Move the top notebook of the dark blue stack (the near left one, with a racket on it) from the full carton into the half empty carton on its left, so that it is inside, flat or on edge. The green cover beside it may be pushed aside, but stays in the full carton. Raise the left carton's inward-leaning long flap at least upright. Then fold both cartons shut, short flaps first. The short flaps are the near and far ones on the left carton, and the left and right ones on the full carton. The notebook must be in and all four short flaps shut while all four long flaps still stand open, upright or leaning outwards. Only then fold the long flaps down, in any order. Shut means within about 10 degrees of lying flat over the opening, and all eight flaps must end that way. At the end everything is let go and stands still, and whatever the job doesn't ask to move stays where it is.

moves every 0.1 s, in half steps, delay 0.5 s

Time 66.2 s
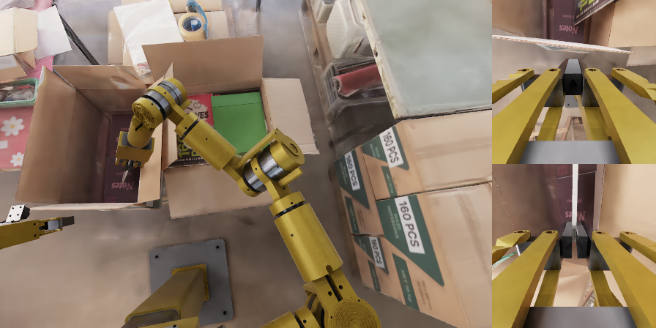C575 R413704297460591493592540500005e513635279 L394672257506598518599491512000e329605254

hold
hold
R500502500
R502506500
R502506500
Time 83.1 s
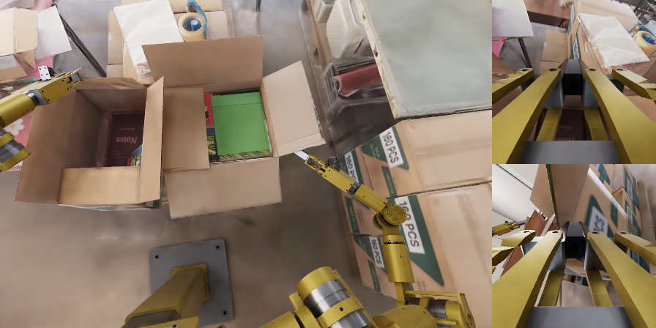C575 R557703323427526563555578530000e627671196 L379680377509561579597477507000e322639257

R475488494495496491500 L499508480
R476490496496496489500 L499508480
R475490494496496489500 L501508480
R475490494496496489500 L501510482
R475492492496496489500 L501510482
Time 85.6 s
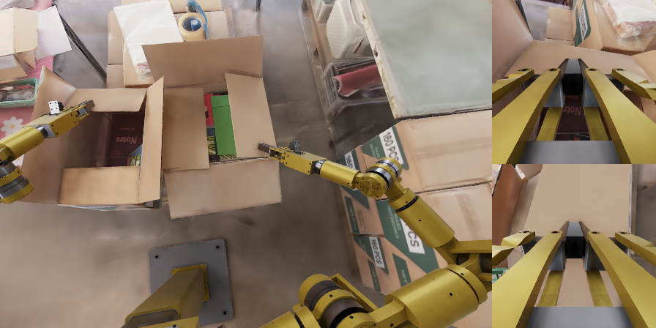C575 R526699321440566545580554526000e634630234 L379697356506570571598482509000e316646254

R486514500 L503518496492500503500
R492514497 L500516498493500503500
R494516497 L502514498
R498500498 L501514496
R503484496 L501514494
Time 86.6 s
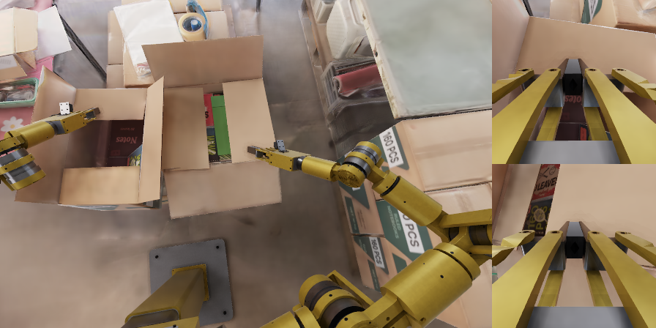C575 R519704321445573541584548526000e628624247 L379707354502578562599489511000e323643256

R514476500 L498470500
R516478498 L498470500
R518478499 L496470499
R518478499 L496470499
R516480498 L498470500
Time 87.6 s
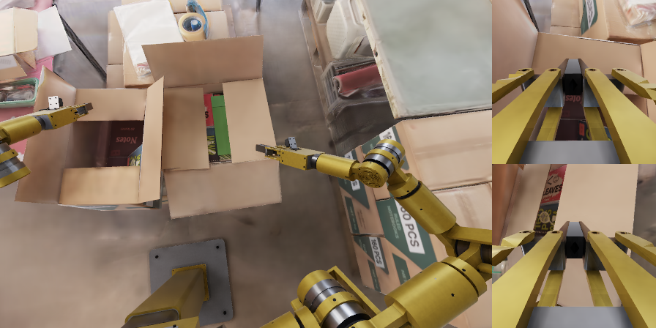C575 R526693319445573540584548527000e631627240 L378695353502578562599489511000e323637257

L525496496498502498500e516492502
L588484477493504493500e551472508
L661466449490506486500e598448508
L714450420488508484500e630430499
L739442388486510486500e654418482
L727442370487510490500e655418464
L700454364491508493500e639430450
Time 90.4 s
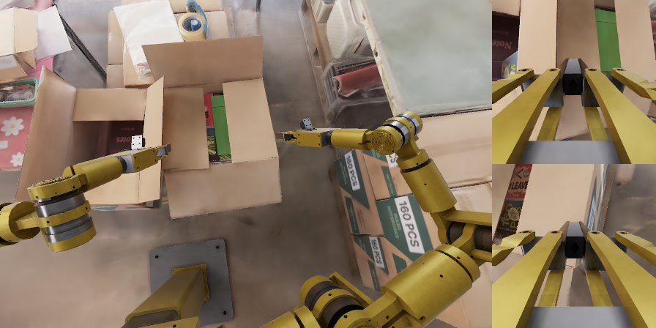C575 R546698334459585533589530533000e626626250 L452679312520587546597475506000e371611247

R518554462473484508500e470544536
R512556449472484514500e469550532
R503552440471486518500e472554524
R500548433472488522500e475556521
R494540430474488526500e478558513
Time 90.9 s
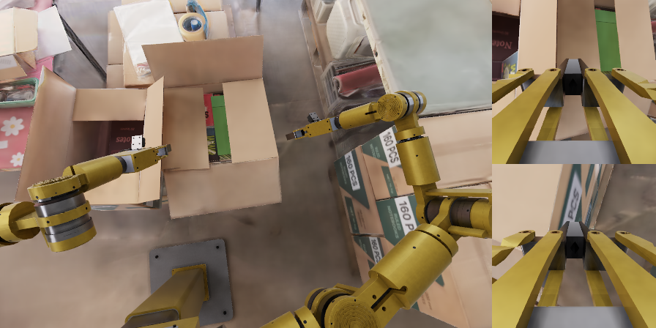C575 R557708333461591510586532540000e618633261 L452679312520587546597475506000e371611247

R497536427474492526500e479556507
R492526432478494527500e484556502
R493520436482496528500e488552496
R492516444484500526500e493546493
R495512451487500522500e495538491
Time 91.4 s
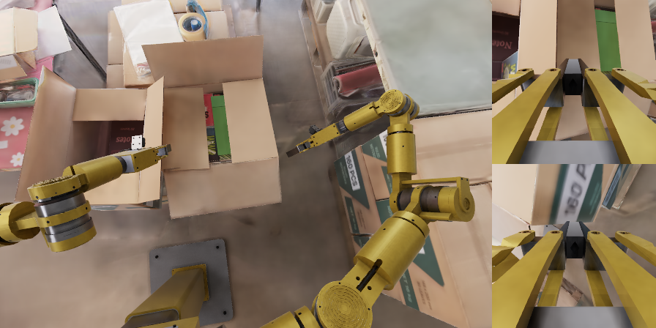C575 R558719317445582482571557542000e612645267 L452679312520587546597475506000e371611247

R498508459491500519500e495532491
R498504473494502513500e499522492
R501504482495502507500e499514496
R499502492e498506500
hold
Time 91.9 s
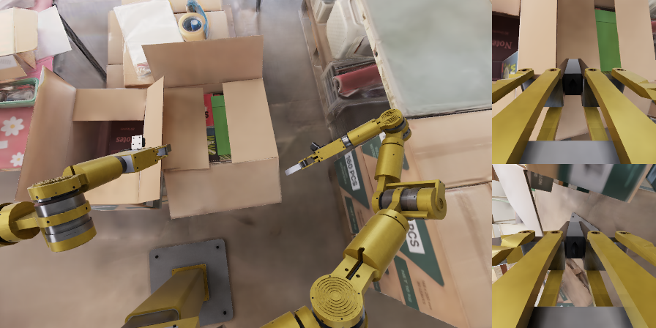C575 R556723301428562468552578534000e609657267 L452679312519587546597475506000e371611247

hold
hold
hold
R490504497 L500512500
R481510493 L502524498
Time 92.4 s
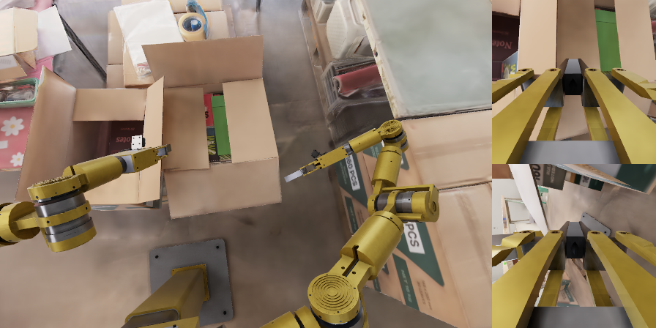C575 R556723297424556467547583531000e608661266 L452679312519587546597475506000e371612247

R480514485 L504528499
R480514485 L502528500
R480514483 L502530498
R478514485 L504530501
R480514485 L504530501e498500500
R480512485 L502530498e498498502
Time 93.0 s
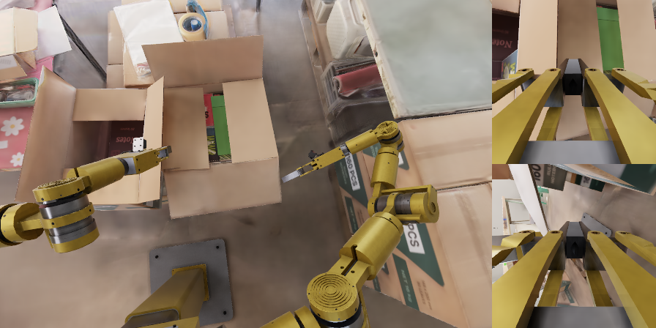C575 R552724296423556468547583531000e610663264 L452683311519587546597476506000e371613247

R480510487 L500526502
R482510487 L502528500
R487498494 L502530500
R494486499 L502528498
R497478506 L496518499
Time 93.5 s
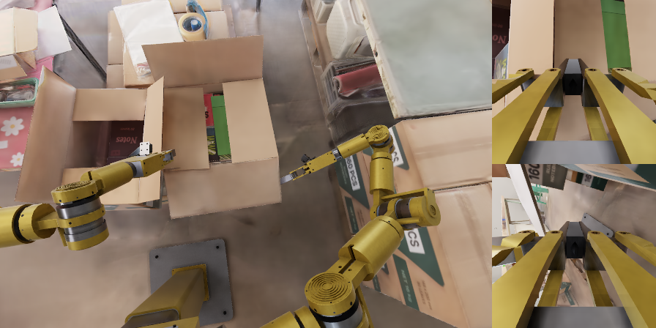C575 R546727294424556468547583531000e612665260 L453690311519587545597476506000e371616248

R499474508 L492508499
R499474510 L484496500
R499474510 L480486499
R499472510 L477482503e475476506
R499472510 L479482503e477474505
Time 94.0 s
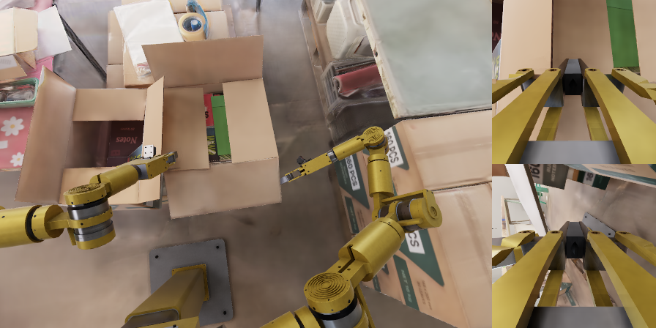C575 R543726292424556467547583531000e614665258 L453696311519587546597476506000e371618249

R499472510 L475478504
R499472510 L477480503
R499472510 L477482503
R498472512 L475482502
R498472512 L476484500
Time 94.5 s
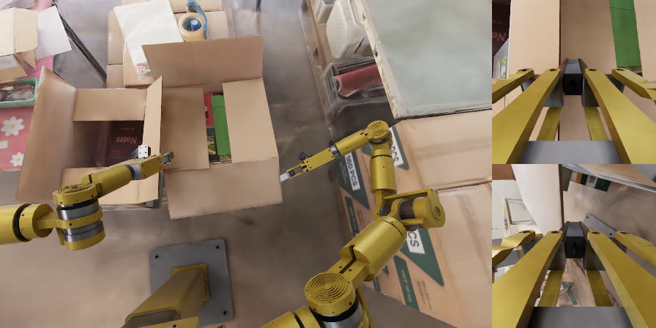C575 R543719295424556467547583531000e613663260 L450694311520587545597475505000e366616250

R499472510 L478484501
R498472512 L475486502
R498472512 L473488502
R496474514502502498500 L474488500
R496474514 L474490500
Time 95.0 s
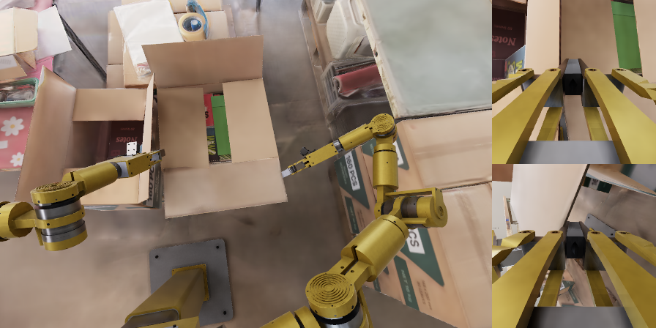C575 R543712297424556467548582531000e613660262 L444689311519587546597476506000e360612252

R498478514505502497500 L473490502
R495478519505504497500 L471492502
R497480518505504495500 L472494500
R497482520505504495500 L474496500
R497484522505504493500 L474500500498500500500
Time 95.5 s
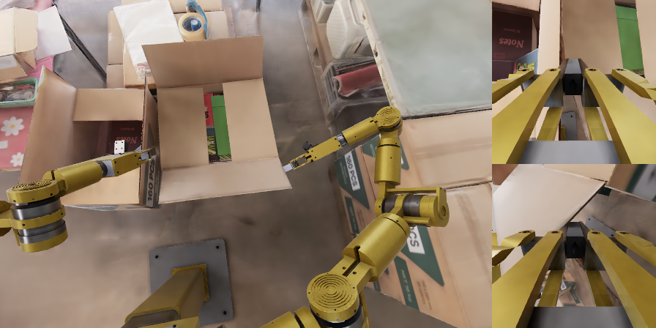C575 R543705300425557468549582531000e612658264 L437686311519587546597476506000e353610253

R495484523507506493500 L474502500
R495484523509508493500 L473506502496500499500
R499486522507508491500 L474510500494500501500
R501488522506506489500 L474510500
R496486524507506491500 L476512500496500499500
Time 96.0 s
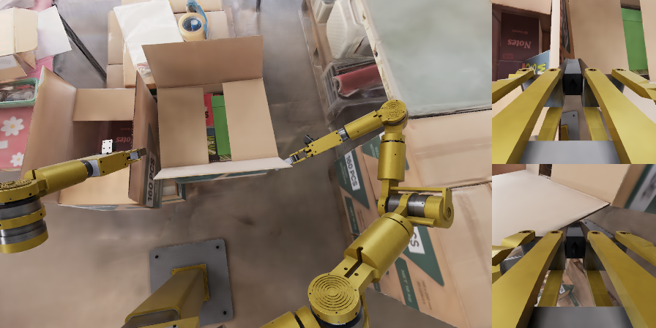C575 R541701305426562473554578531000e612655265 L430685311519587545597476506000e346610254

R492484525509508493500 L474514500494500501500
R496488526507508491500 L472514500494500501500
R498490524508506489500 L474512498494500499500
R492488525507506491500 L474512500494500499500
R492492525507508491500 L474514500494500501500
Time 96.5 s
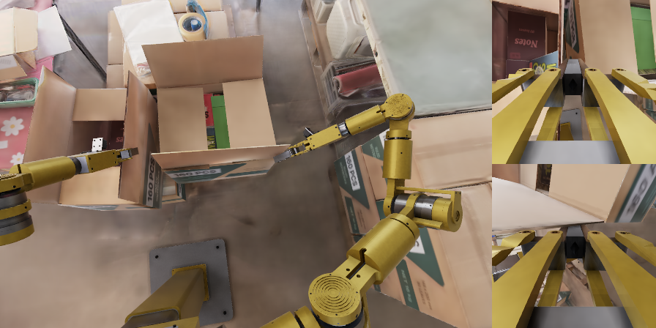C575 R540697311430569482562571532000e614651265 L424687311519589542597476506000e341611255

R492496525507508491500 L476514500
R495500521507506491500 L476514500496500499500
R492500525507506491500 L474516498494500501500
R493502523507506491500 L476516500
R489504523509506493500 L478516499496500499500
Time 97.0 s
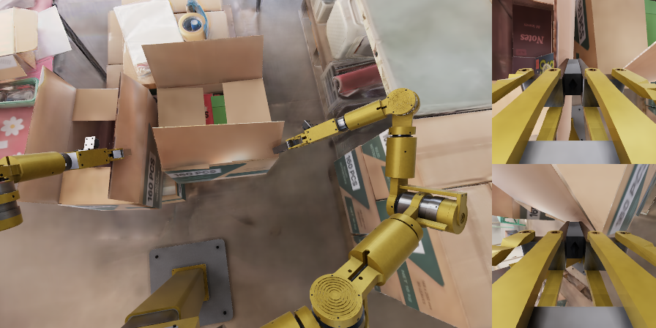C575 R539695318436576493571563531000e614649266 L417690310519591537597478506000e335613256

R491508523507508491500 L478518499494500499500
R493512521505508491500 L476518500494500501500
R491510523507506491500 L478518499
R491512523507506491500 L480518499496500499500
R489512523507506491500 L478520499
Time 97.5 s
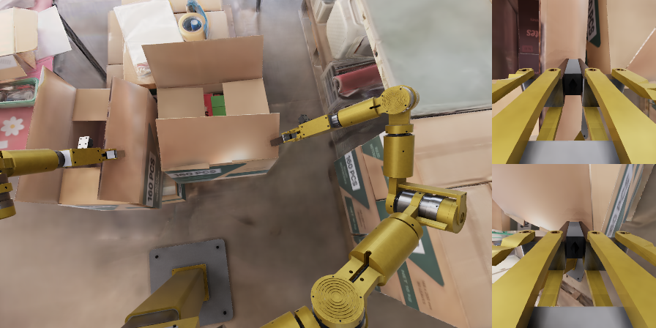C575 R537695325442581503578555531000e613648267 L411694310518592534597478507000e331615256

R491512521507508491500 L478520499496500501500
R489510523507506491500 L478520499494500501500
R491512521507506491500 L480518499
R487510522507506493500 L480520499496500501500
R491512521507506491500 L480522499
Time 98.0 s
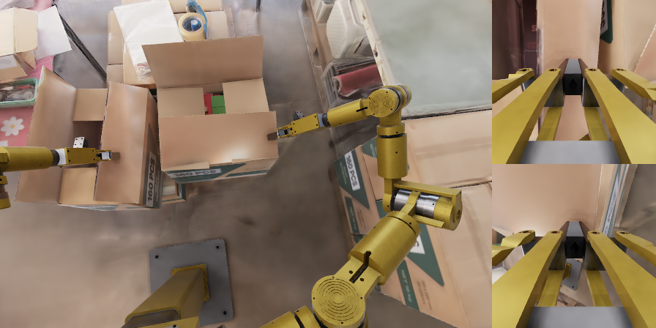C575 R536699331451586512585545527000e611649269 L405699310518594530598479508000e327618256

R490512515505504495500 L486518500496500499500
R493512509 L488518498
R497514508 L492516501
R497516504 L494516499
R498498500 L494498499
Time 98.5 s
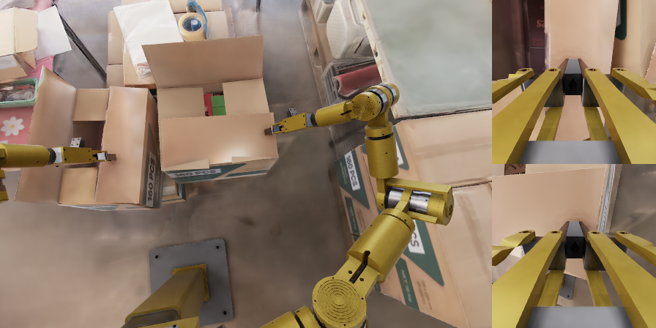C575 R534702338459589521590536523000e608650271 L400703310517595526598480508000e324620256

R500482498 L496480499
R500474502 L498472502
R498472502 L498470502
R498472500 L498472502
R498472500 L495472503
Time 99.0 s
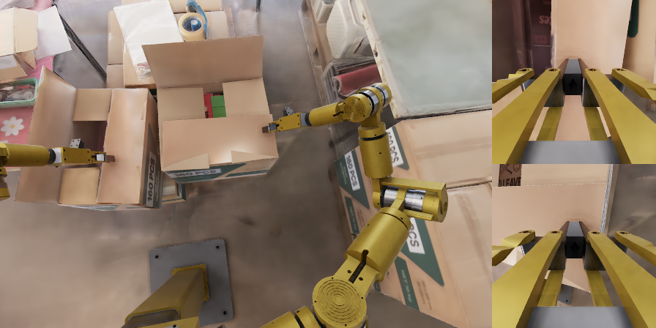C575 R533704339460589522591535524000e606651272 L398707310517595525598480508000e322622256

R500472500 L493472503
R500472502 L493472503
R498472502 L493472503
R498472500 L492472503
R498482500 L495482503
